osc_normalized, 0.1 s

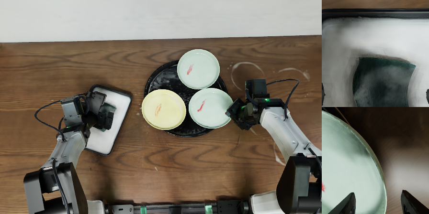R 336 -236 71, 21 13 -97, -69 -68 -24, 43. L 386 275 66, 62 -21 -75, -36 -93 -3, 95. Camera 70 56 909, 35 -2 -94, -4 -100 1

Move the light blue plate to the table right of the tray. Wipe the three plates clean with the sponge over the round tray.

[0.001, -0.003, -0.015, 0.003, -0.001, -0.003, 0.12, 0.032, -0.002, -0.042, 0.000, 0.000, 0.000, -0.99]
